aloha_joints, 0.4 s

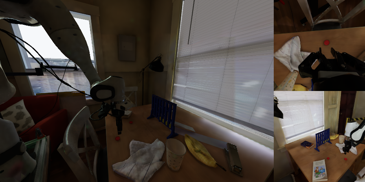R joints -12 11 -3 -147 3 157 11, 430 -113 81, -2 2 -100, 46 89 1, 46. Camera 196 -511 453, 69 69 -24, 71 -71 0
[-0.205, 0.187, -0.056, -2.566, 0.051, 2.749, 0.188, 0.52]

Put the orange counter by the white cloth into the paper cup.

[-0.162, 0.297, -0.047, -2.597, 0.040, 2.911, 0.250, 0.52]
